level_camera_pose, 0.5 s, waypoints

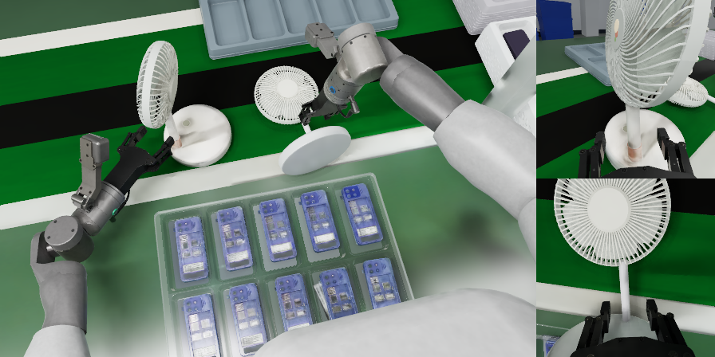R 101 799 474, -18 97 14, 93 12 34, 43. L -228 787 420, 46 14 88, 89 -16 -44, 62. Camera 887, 0 92 39, 100 0 0
R525700368482597514593512534043 L443697355546514588589484456062

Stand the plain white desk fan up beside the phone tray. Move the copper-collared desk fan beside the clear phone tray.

R522715371487598516594507534042 L451698368546514588588484456045
